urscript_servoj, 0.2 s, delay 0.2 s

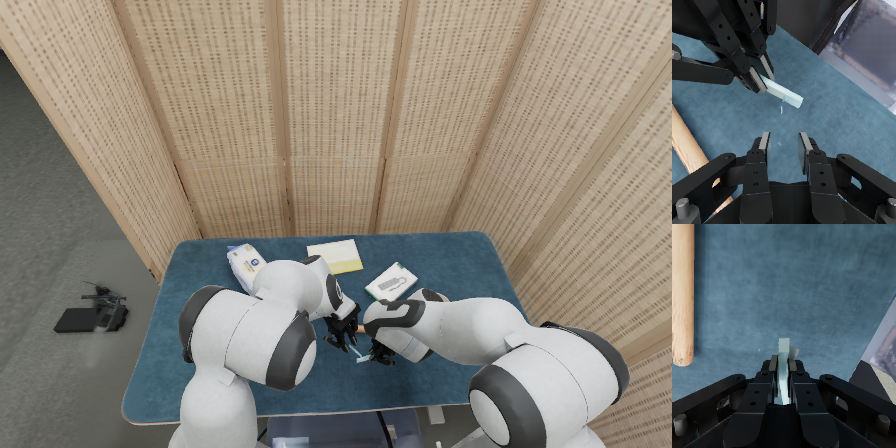R joints 29 -5 -6 -162 50 152 9, 316 -81 95, -8 36 -93, -98 -21 0, 7. L joints -24 11 0 -140 -41 130 98, 349 -5 97, -38 -39 -84, -72 69 1, 26. Camera -98 73 1154, 67 -3 -74, 0 -100 3
servoj([0.4983, -0.0878, -0.1055, -2.8331, 0.8774, 2.6562, 0.1644]) # right
rq_move(233) # right
servoj([-0.4115, 0.1921, -0.0044, -2.4381, -0.7227, 2.2655, 1.7100]) # left
rq_move(176) # left

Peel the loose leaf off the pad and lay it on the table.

rq_move(254) # right
servoj([-0.4166, 0.2108, -0.0123, -2.4364, -0.7385, 2.2833, 1.7179]) # left
rq_move(254) # left
